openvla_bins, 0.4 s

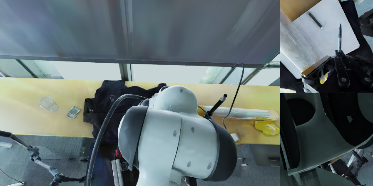R 127 170 964, 0 52 85, -58 70 -42, 8. Camera 1029, 0 -50 -87

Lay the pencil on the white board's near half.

137 146 148 128 128 128 0
